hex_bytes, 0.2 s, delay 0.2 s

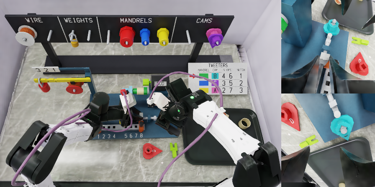R 151 843 298, -29 95 9, 41 4 91, 67. L 21 856 343, 95 24 21, 26 -17 -95, 23. Camera 951, 2 89 46, 100 -3 0

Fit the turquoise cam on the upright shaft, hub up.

6AF74C7F37097A7B1C3758098037FD80C8137FBFFF
